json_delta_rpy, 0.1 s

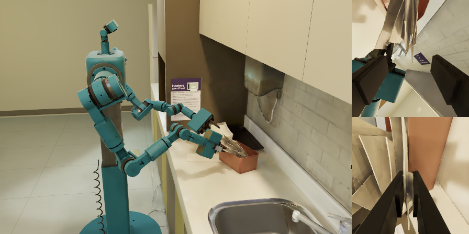R 601 -234 118, 77 39 -50, -47 -19 -86, 9. L 577 -129 187, 53 -82 -22, 71 28 65, 54. Camera 125 -1769 884, 13 93 -34, 99 -14 0

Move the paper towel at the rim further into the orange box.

{"right": {"position": {"x": 0.8, "y": 0.3, "z": -0.5}, "rotation": {"roll": -0.3, "pitch": 0.5, "yaw": -0.2}, "grip": 0.03}}
